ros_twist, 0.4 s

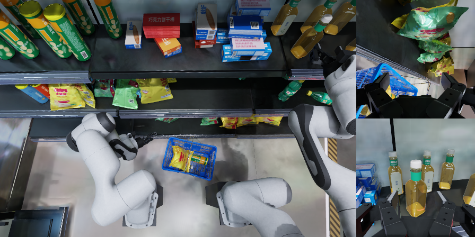R 466 -474 600, 95 -19 -26, -19 -98 0, 62. L 412 225 -264, 48 -77 -41, 18 -37 91, 85. Camera 0 45 1150, 36 0 -93, -1 -100 0

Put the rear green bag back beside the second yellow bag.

right_twist: {linear: {x: 0.000, y: 0.000, z: 0.000}, angular: {x: 0.00, y: 0.00, z: 0.00}}
right_gripper: {position: 0.062}
left_twist: {linear: {x: 0.026, y: 0.012, z: 0.011}, angular: {x: -0.01, y: -0.05, z: 0.19}}
left_gripper: {position: 0.085}
